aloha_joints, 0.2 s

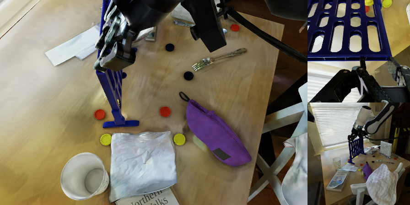R joints 22 35 -3 -97 -21 166 31, 765 266 261, 57 7 -82, -14 99 -1, 42. Camera 657 484 531, 4 -45 -89, -100 -9 0
[0.376, 0.617, -0.056, -1.695, -0.372, 2.897, 0.548, 0.48]

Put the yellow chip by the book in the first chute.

[0.375, 0.609, -0.053, -1.697, -0.369, 2.890, 0.545, 0.47]
